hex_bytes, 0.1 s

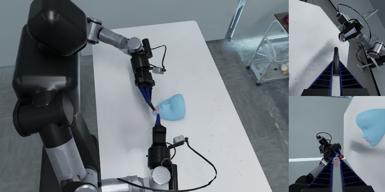R 66 925 517, 10 7 99, 4 100 -8, 17. L 23 945 613, 25 25 -93, -59 -73 -35, 16. Camera 1144, 0 83 56, 100 0 0

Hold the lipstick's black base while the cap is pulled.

7F97FD810800800800FFF80E81A8037AC7FF82CFFF
